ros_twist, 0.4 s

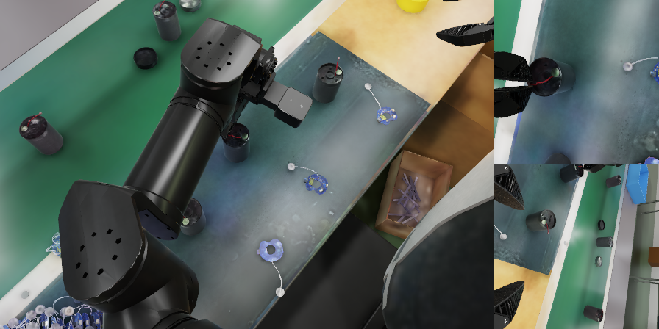R 269 -442 224, 77 32 -55, 38 -92 -1, 92. L 454 -32 101, 10 7 -99, -24 97 4, 4. Camera 175 217 792, 26 -29 -92, -75 -66 0

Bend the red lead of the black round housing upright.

right_twist: {linear: {x: 0.000, y: 0.000, z: 0.000}, angular: {x: 0.00, y: 0.00, z: 0.00}}
right_gripper: {position: 0.092}
left_twist: {linear: {x: -0.004, y: -0.015, z: 0.010}, angular: {x: 0.17, y: -0.46, z: -0.51}}
left_gripper: {position: 0.000}
